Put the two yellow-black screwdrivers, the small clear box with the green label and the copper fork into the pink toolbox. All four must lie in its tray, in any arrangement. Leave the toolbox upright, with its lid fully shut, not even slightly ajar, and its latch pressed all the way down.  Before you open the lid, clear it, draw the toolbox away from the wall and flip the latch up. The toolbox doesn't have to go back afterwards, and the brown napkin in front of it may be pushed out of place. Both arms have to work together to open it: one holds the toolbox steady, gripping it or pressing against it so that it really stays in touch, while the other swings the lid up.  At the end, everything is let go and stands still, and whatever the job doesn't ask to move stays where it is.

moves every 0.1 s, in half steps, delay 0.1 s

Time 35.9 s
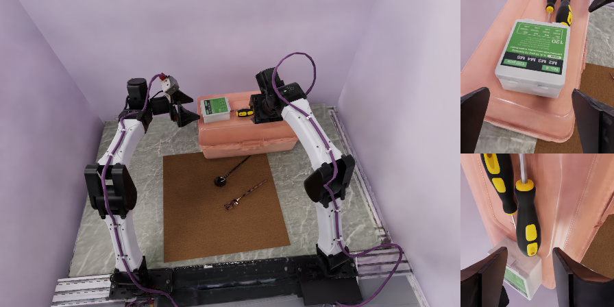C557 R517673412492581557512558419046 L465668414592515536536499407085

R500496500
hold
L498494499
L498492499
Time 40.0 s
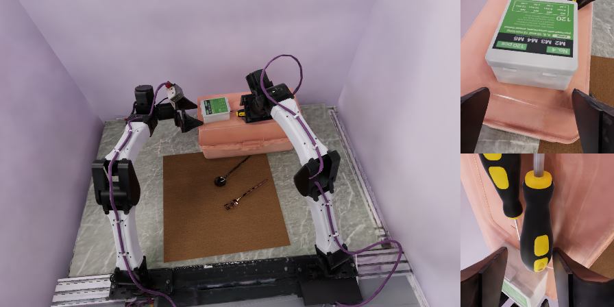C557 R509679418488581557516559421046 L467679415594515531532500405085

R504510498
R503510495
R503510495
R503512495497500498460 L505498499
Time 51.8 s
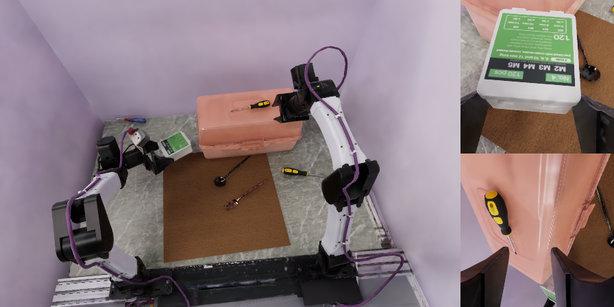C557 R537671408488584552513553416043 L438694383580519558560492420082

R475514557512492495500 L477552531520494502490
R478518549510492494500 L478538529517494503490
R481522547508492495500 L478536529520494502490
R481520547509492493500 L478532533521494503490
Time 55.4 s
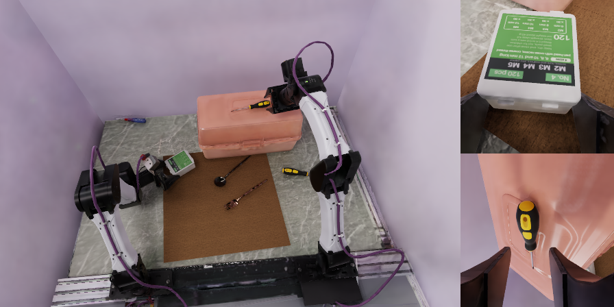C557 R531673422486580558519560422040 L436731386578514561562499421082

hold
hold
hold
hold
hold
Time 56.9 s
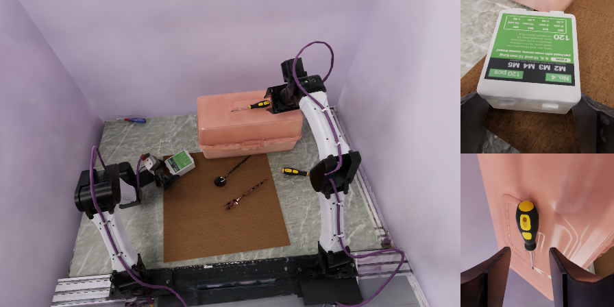C557 R531673422487580558519560422040 L435731386578514561562500422082

hold
hold
L503494499
L503494499
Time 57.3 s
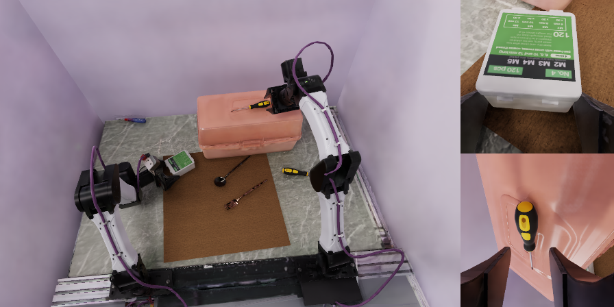C557 R531673422487580558519559422040 L435732386577515562562499422085

R498508511 L495490492
R497518521 L488488486
R496526530501498503500 L483488481
R496530535 L486484480
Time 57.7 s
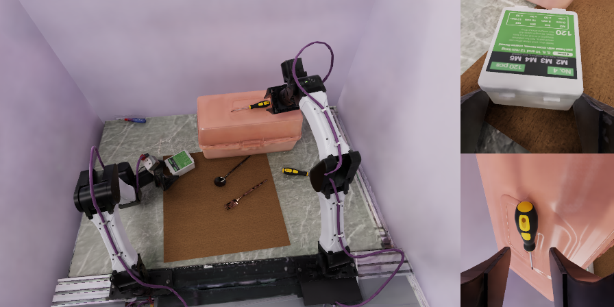C557 R531673422487580558519559422040 L434732386577516562563499423085

R494528534 L495482481
R497524533 L499480478504506500500
R497516533 L500478477504506500500
R497514533 L496476475503506499500
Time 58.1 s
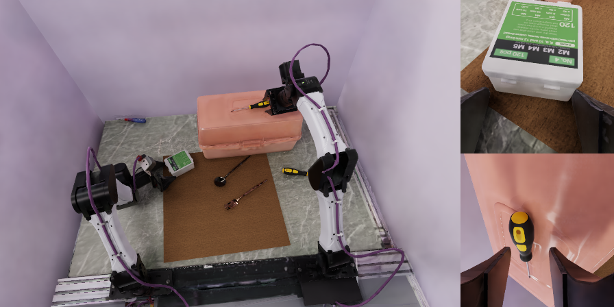C557 R531677424486581556519558421040 L431732385576516563564498423085

R497516536 L495474474503506499500
R497518536 L496474472503506499500
R498516534 L499476474503506499500
R499510530 L505480475504508498500
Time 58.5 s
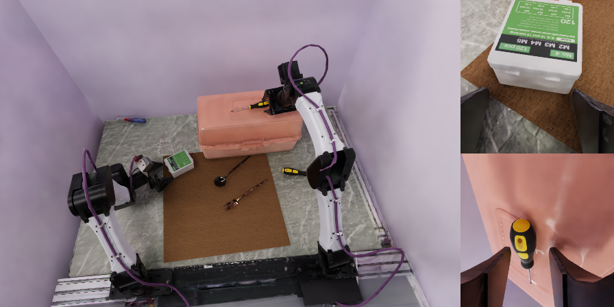C557 R530679426486581557519558421040 L428731384576516563564498424085

R500506523 L510482480504508498500
R501506522 L511482481504508498500
R502508520 L511484481503506499500
R502506520 L511484481503506499500
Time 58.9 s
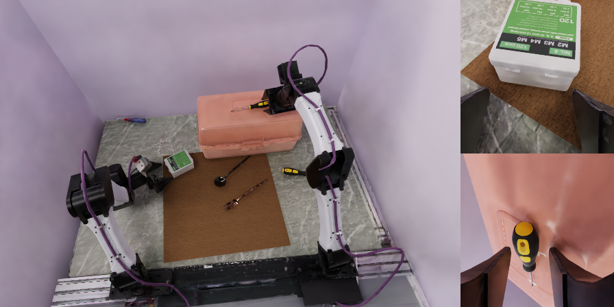C557 R530679427486581557519559421040 L428731383576516563564498423085

R501506517 L509484485503506499500
R501506510 L506486494
R502508504 L502494497
R504508500
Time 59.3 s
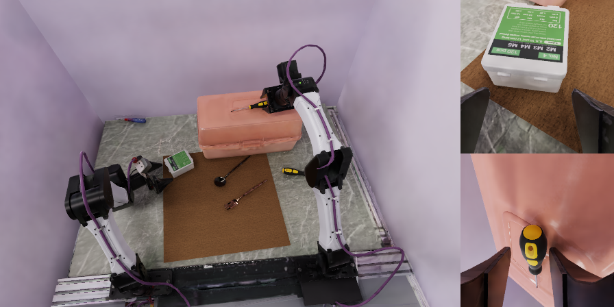C557 R529679429484580559519561423040 L429729382578515561562500421085

R504508500
R505508499
R505508499
R505506499
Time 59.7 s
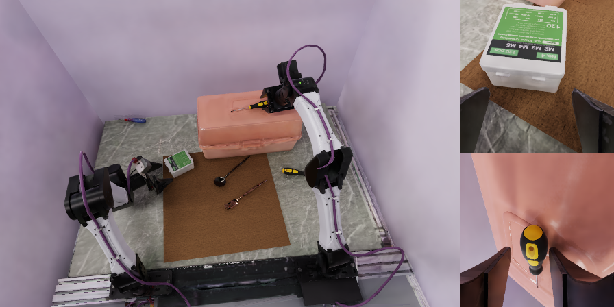C557 R529679429484579559519561423040 L429729381578515561561499421085

R504508498
R501506498
R501508498
R501506498
R501506498
R502516501495500497491
R502524504493500496491
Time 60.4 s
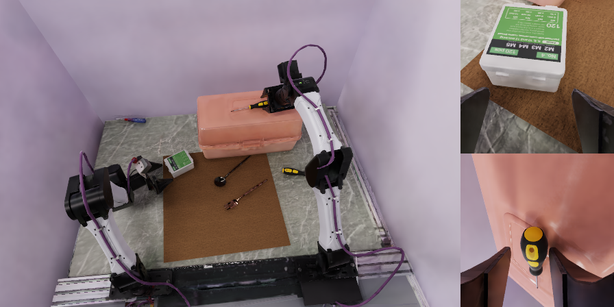C557 R529680429484579559519561423039 L429729381578515561562499421085

R503522502493500496463
R505518496493500496469
R507516492493502496474
R506516490493502496474
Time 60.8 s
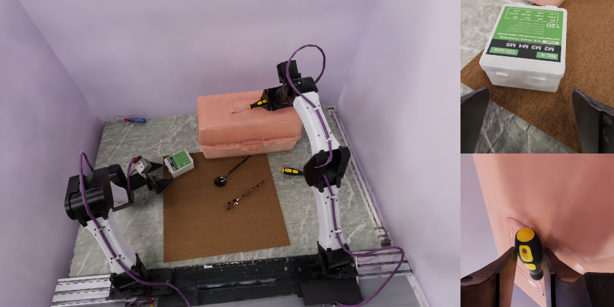C557 R529680431484579559519561423026 L429729381578515561562499421085

R506516490493502496474
R506516490492502498490
R508516491493502496490
R508506479493502496490
R509496468493502496490
R510486459493502496490
R511474451493502496490
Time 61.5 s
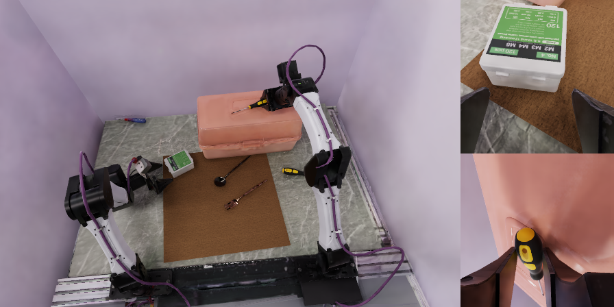C557 R529680430484579559519562424026 L429729381578515561562499421085

R509474457495500497490
R505476464
R503476472
R501476475
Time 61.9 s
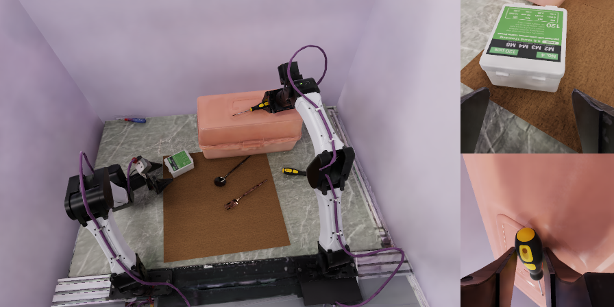C557 R530680427485581557520559422026 L429729381578515561562499421085

R500476477
R501476479
R500476481
R499476486
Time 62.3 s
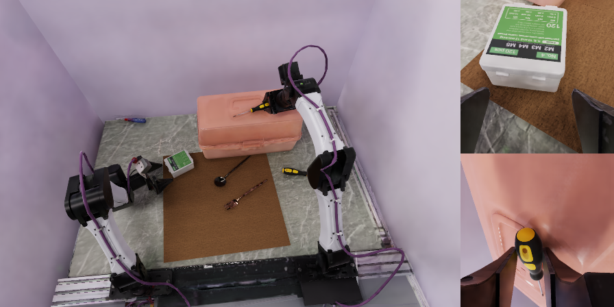C557 R531680425486582556520558421026 L429729381578515561562499421085

R497478493
R495478504505500503490
R496478511508500502490
R495478513510500503490
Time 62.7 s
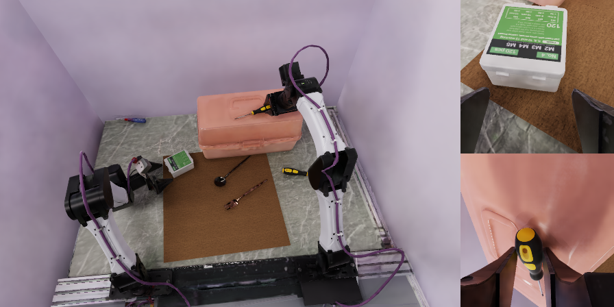C557 R532680422487584553521555419026 L429729381578515561562499421085

R495480516510500503490
R495480516510500503490
R495480516510500503490
R495482516510500503490
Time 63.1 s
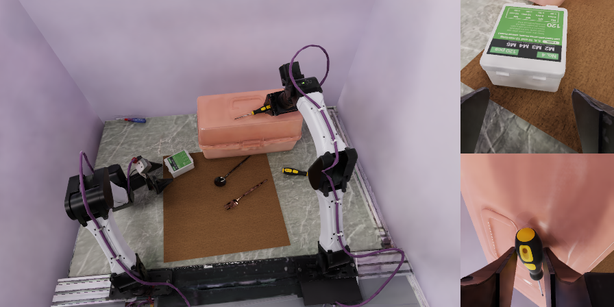C557 R532680422487583553521555419026 L429729381578515561562499421085

R495490513507500504490
R497496510
R497500505
hold
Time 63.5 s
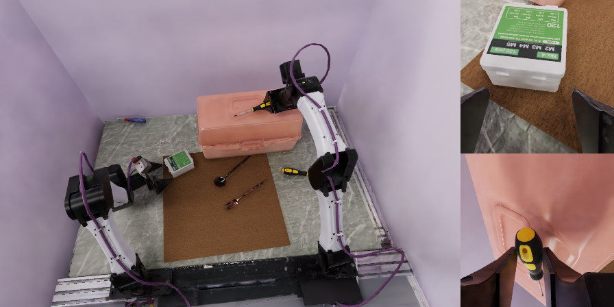C557 R531677424486581557520558421026 L429729381578515561562499421085

R497504498
R498504499
R499506497
R499506497
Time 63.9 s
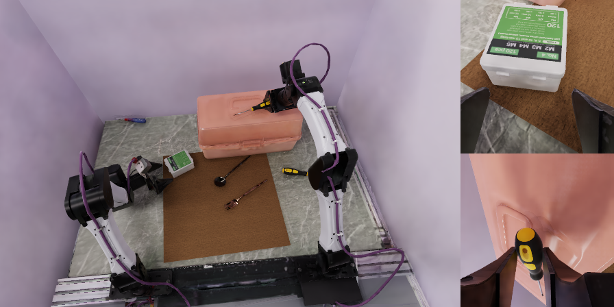C557 R531677424486581557520559422026 L429729381578515561562499421085

R498506496
R498506496
R499506497
R501506498
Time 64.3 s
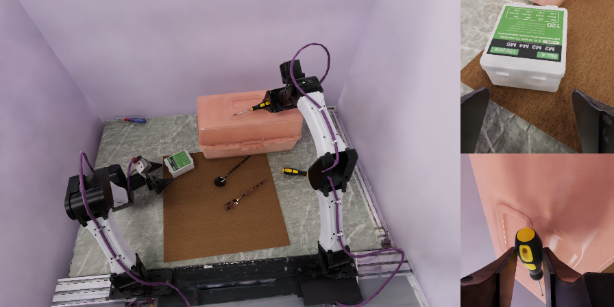C557 R531677424485581557520559422026 L429729381578515561562499421085

R508498479 L504470498497498498500
R514488462 L506440494493494496500
R517478447497500498490 L509416493491492495500
R528460437499494497490 L513412498484488493500
R540458428499488495490 L519432500475486487500
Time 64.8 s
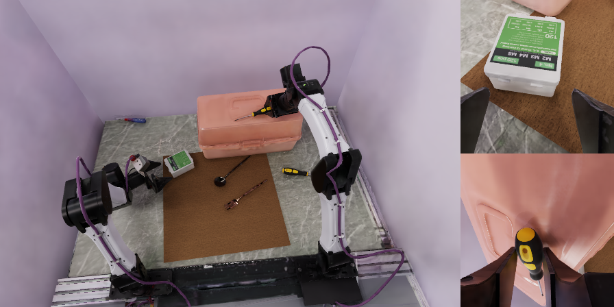C557 R532678419485583554520556420026 L429721381576515563564499423085

R547480421492486490490 L524464495465484484500
R558496418487482487490 L529480494460482481500
R558506414481478484490 L531482495460482481500
R558516406477474484490 L530476497462480482500
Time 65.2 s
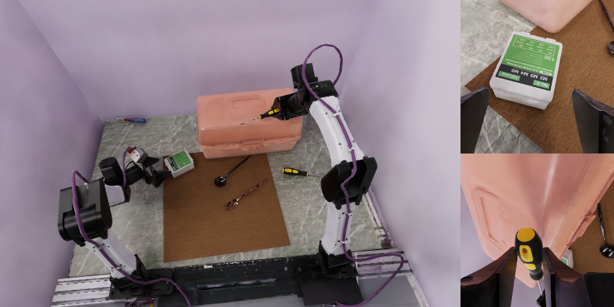C557 R538673410485584553525555420026 L430714381572519567569487429085

R558520402475472483490 L529476499465480481500
R560524399475472483490 L530476501466478480500
R559524400475472483490 L530476501468478479500
R560532403474470485490 L531478502469478477496
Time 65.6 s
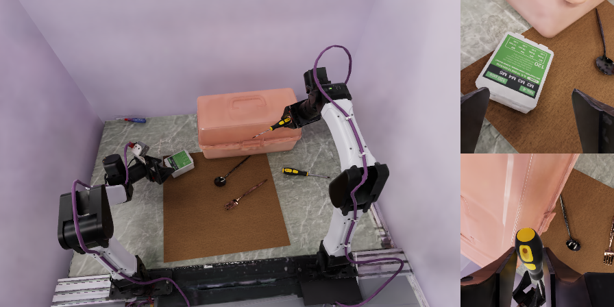C557 R547675399486589544535546418026 L434712381567524570574471439085

R562538407474470485490 L535478504471478474500
R559544412474470485490 L535478504474478473500
R561554417474470485490 L537480504476478470495
R559556424476470486490 L538476506481476470495
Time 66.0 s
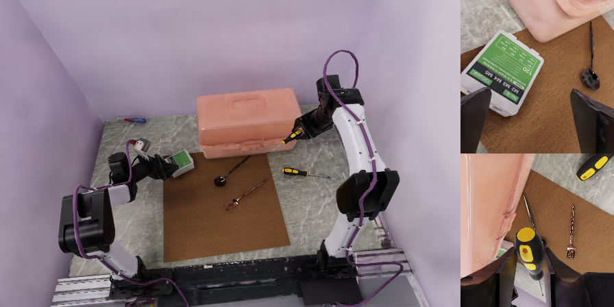C557 R556679389488593534546536419026 L438711381563528573576456452081

R555556430478472487490 L536472510487476471500
R557560436478472487490 L539466516492476470494
R556562440479472488490 L540462519496476467494
R552560447481474489490 L536462521499476467495
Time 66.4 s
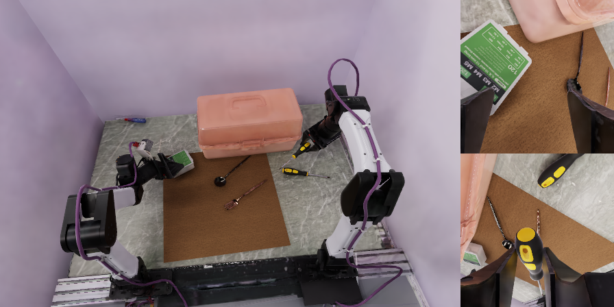C557 R564688381490597523556525421026 L443712381559529576573441466074

R555562451481474489490 L538464522500476465493
R556562457484474488490 L540468524501474463493
R553558462487476487490 L539474521500476465495
R558564460485476486490 L542480520499476462493
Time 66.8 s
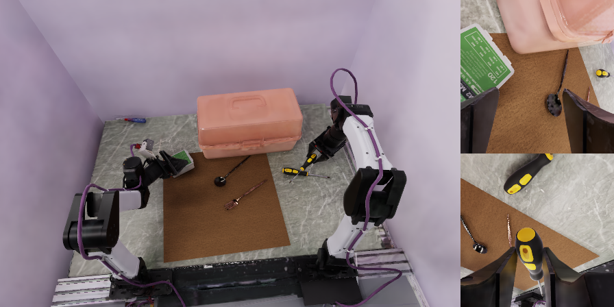C557 R571697375491599514563517425026 L448710382554524581567430476066

R561566460483476485490 L541480522500474461493
R556560461485478486490 L533478522503476464495
R556570461483478485490 L539476521504474463493
R552580463482478487490 L541472522504472458493
